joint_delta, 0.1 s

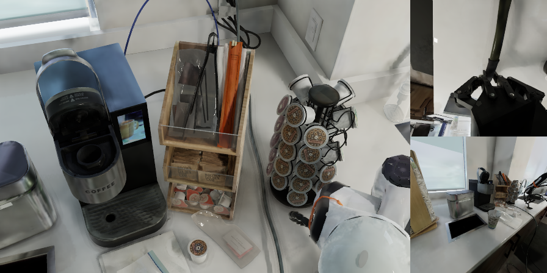R joints -32 39 -17 -96 5 153 17, 500 -568 32, 11 -32 -94, 91 41 -4, 26. Camera 157 -2 940, 62 -19 -76, -29 -96 1

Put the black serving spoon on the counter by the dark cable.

R482506520495516527482475
